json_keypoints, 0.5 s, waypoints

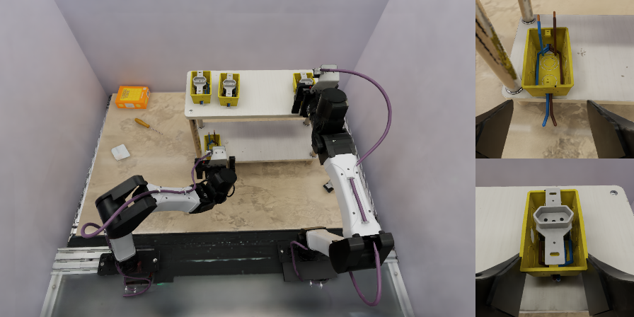R 393 -295 380, 98 -3 -18, -3 -100 0, 60. L 323 3 115, 97 4 -23, 4 -100 -1, 86. Camera -166 -26 983, 50 -6 -87, -7 -100 3
{"right": {"points": [275.1, -291.3, 402.5, 394.2, -254.6, 380.4, 391.8, -334.7, 380.4]}, "left": {"points": [206.5, -2.1, 143.2, 325.2, -49.7, 114.4, 321.0, 55.7, 116.0]}}

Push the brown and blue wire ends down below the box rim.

{"right": {"points": [263.6, -290.9, 399.5, 383.0, -245.8, 376.9, 379.9, -343.6, 377.1]}, "left": {"points": [233.6, -9.0, 138.1, 352.9, -57.9, 113.9, 349.3, 48.0, 114.0]}}
